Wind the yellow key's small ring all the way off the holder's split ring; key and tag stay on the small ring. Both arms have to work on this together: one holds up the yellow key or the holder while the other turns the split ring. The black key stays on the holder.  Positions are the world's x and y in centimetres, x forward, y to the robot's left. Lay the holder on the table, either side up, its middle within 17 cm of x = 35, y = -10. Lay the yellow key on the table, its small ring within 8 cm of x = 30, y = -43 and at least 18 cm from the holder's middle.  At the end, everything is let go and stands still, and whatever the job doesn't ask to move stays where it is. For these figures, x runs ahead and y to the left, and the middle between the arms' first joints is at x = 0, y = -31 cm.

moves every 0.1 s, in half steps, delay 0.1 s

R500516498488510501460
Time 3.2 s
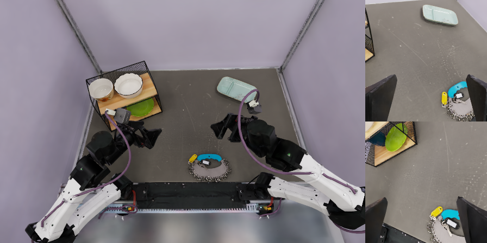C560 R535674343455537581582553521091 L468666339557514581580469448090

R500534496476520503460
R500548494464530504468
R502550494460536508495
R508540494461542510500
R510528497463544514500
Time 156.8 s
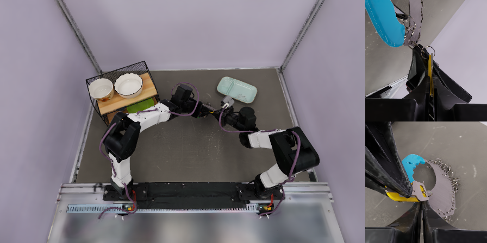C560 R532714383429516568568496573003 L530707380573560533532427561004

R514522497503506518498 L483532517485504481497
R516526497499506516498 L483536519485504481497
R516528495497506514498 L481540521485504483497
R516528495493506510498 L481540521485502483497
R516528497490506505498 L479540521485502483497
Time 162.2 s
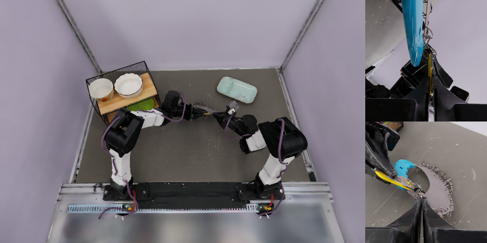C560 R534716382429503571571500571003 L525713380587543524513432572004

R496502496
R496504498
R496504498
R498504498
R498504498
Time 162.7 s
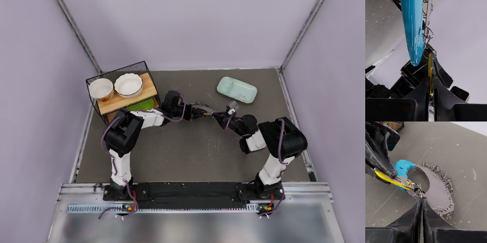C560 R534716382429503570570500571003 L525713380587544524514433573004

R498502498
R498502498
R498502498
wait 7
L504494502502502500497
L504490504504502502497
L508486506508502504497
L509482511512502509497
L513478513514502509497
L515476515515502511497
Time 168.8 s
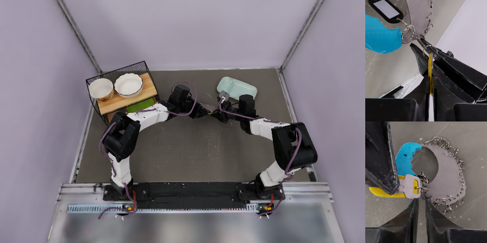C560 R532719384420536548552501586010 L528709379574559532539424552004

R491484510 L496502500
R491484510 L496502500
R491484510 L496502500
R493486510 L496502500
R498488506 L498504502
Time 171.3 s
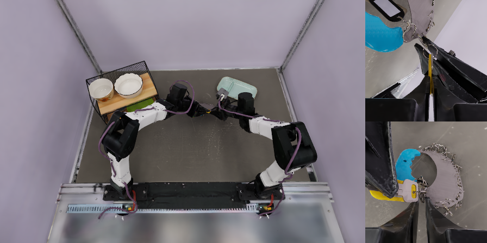C560 R530716386419534548552500586010 L527708380576558530536424554004

R498502496 L496512504479500479497
R500506494 L496514506479500479497
R502508494 L498518504483500483497
R502510492 L500520502487502487497
R504510492 L500520500490502491497
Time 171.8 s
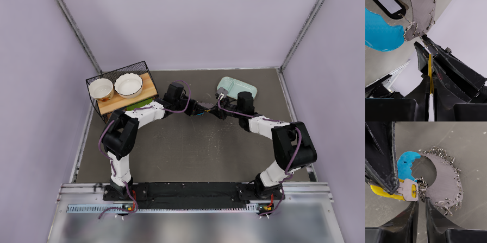C560 R529714386419533548551499586010 L526707381581553526530426560004

R504510494 L500520500492502494497
R504510494 L500520500494500494497
R504510494 L500520502494500496497
R502508492 L500520500494500496497
R502506494 L500516500
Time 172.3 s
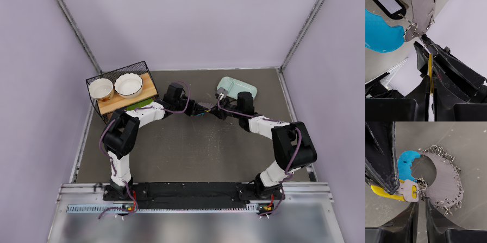C560 R529715386420534549552500586010 L526708381582551525528426562004

R502504494 L498512500
R500502496 L500506498
hold
hold
hold
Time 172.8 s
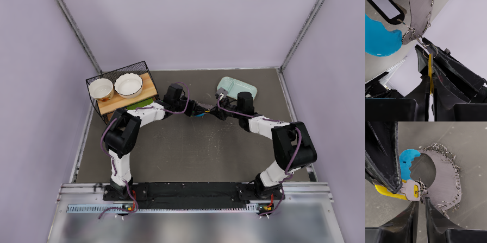C560 R530716386420535548552501585010 L526709382583551524527427563004

hold
hold
hold
hold
hold
hold
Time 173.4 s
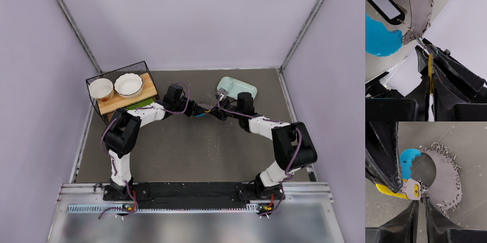C560 R530716385420535548552501585010 L526709381583551524527427563004

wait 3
R498502500
R498504500
R496506500
R494506502498500498500
R494506502
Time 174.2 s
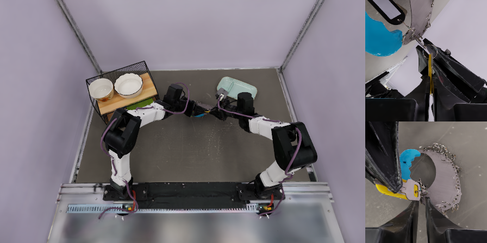C560 R530716385420535549552501585010 L526709381583551524527427563004

R494506502
R496506502498500498490
R496506502498500498490
R496506504498500498495
R496504504
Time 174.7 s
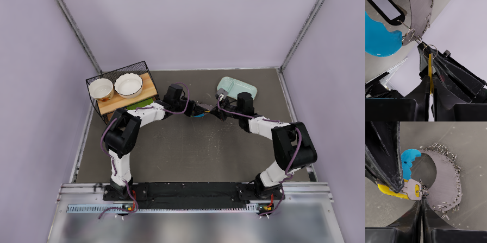C560 R529716385420535548552501586002 L526710382582551524527427563004

R498504504
R498504504
R498502504 L500496502
R498502506 L500496502
R500500506 L500494502
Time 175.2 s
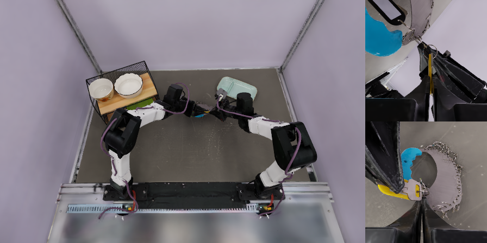C560 R529716385420536548552501586002 L525710381582552524527428564004

R500500504 L502494500
L502494498
L502494498
L502494498
L502494498
L502494498
L502494498
L502494498
L502494498
L502494498
L502494500
L502494500
L502494498
L502494498
L502494498
L502494500
L502496500
L502496500
L502496500
L502496500
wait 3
R502502498504500506499 L500498502
R502502498507500512499 L500496502
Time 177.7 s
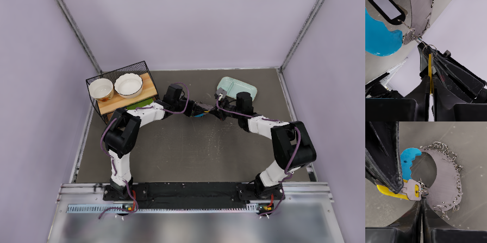C560 R529716386420536548552501586002 L525710382582552524527428563004

R504502496511500521499
R505506490511500525499 L500500498
R503506486511498527499 L500500498
R505506486508498529499
R507506486508498529499 L500498498
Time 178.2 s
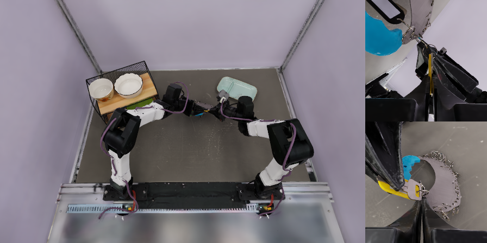C560 R528716387417523551552497586002 L525709383582551525526427563004

R509504486506498528499 L498498500
R511504485507500526499 L498496500
R511504485505500524499 L500494502
R511504487503500520499 L500494502
R513502487501500518499 L500494504
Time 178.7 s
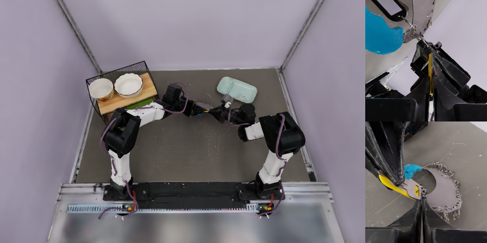C560 R528716386414506551551497586002 L525710382582552524527428564004

R513504487497500514499 L500496504
R513506487495502510499 L498498502
R513510487492502506499 L498500502
R513512485492502504499 L498502502
R513512487490500501499 L496502504
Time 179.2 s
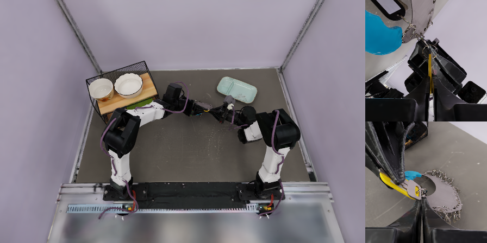C560 R528715387414498551551497586002 L525709382583551523527427563004

R513512487490500501499 L496504504
R511512491492500502499 L498504504
R507510490492500500499 L498502504
R502508494 L498502504
R500506496 L498502504
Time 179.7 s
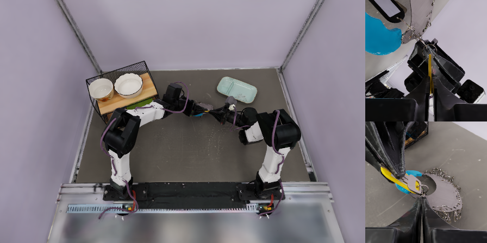C560 R529716385414499551551499586002 L525709382583551523527428564004

R500504498 L498500506
R500504498 L498500504
R500504498
hold
hold
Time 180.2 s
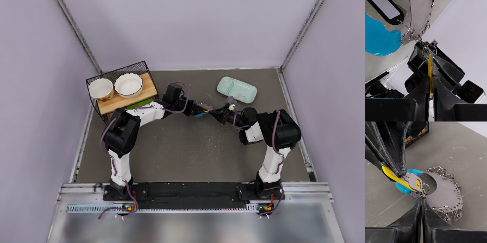C560 R529716385414499551551501586002 L525709382582552524527428564004

hold
hold
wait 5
L496500504490496497497
L492502506480492497497
L492502506480492497497
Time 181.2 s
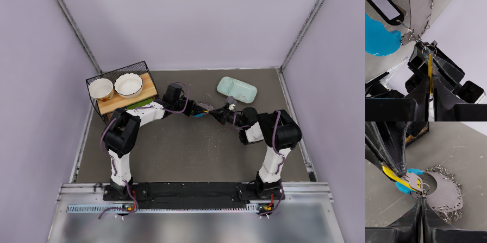C560 R529716385414500551551501586002 L525710382582552524527428564004

L492502506470488494497
L488504507462486494497
L485506509454484493497
L481508509450482493497
L484510505456486494497
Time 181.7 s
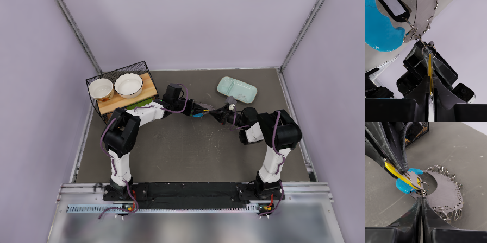C560 R529717385414500551551502586002 L524709383582553523521437575004

L486510501462488494497
L490512495472492496497
L490514491478496497497
L491514489482498499497
L491514487484500499497
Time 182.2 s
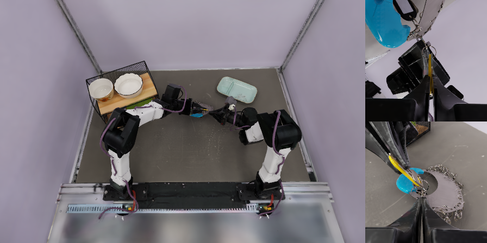C560 R529717384414501551551502586002 L523710383581554521515446583004

R500496504 L491512489486500499497
R500494504 L491512489486500499497
R500494502 L490512491486500499497
R500494502 L490512491488500499497
R500494502 L490510491488500499497
R500494502 L490512491488500499497
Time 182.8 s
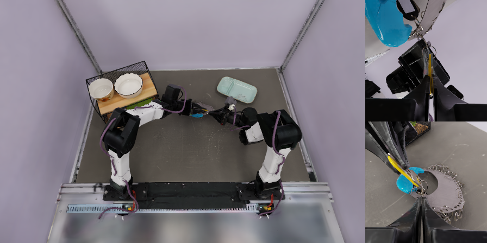C560 R529717384414501550551502586002 L523710383582554521514447583004

R500494502 L492510492488500499497
R500494502 L492510494490500501497
R500494502 L496508494492500502497
R500496502 L496508494494500502497
R500496504 L496508496
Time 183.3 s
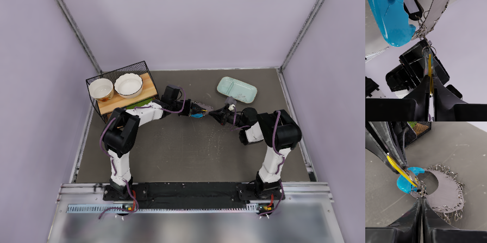C560 R529717384413501550550502587002 L522710382582554519513449585004

R500496504 L498506496
R500496504 L498506496
R500496504 L498506496
R500496504 L500504496
R500496504 L500504496
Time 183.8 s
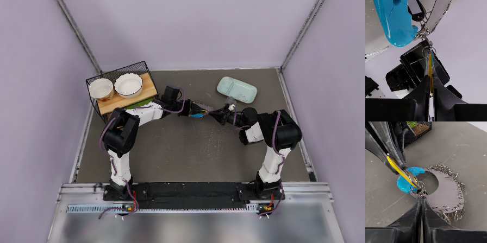C560 R529717384413501550550502587002 L522711382582554519513451586004

R502496504 L500504498
R502496504
R500496504
R500496504
R502496504
R502496504
R500496504
R500496504
R500498504
R500498504
R500498502
R502498502
hold
L498502500
L496504500
L494504502
L492506502
L492508502
L492510502
L494508500
